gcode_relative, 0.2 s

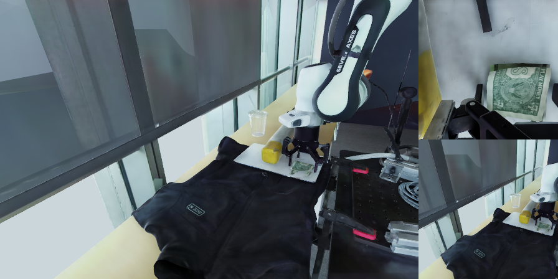R 445 -93 29, 0 1 -100, -100 4 0, 82. Camera 341 578 444, 54 -73 -41, -82 -56 -9

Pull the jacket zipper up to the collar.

G91 G1 X-0.3 Y-0.1 Z-0.1 A0.0 B0.0 C0.0 S84.7
